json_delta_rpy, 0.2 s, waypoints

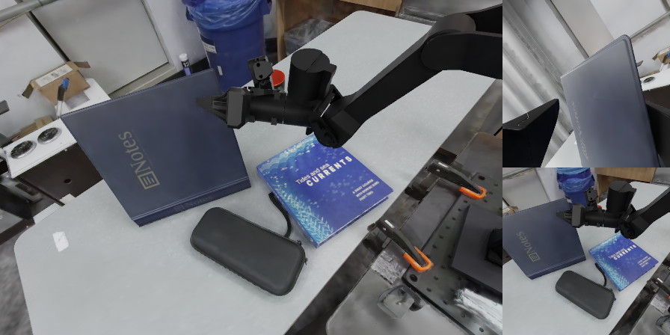R 550 99 237, 89 44 11, 42 -70 -57, 70. Camera 228 323 516, 45 -40 -80, -79 -60 -14

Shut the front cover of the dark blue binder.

{"arm": {"position": {"x": 12.2, "y": -7.7, "z": -3.9}, "rotation": {"roll": 1.7, "pitch": 0.2, "yaw": -0.2}, "grip": 0.82}}
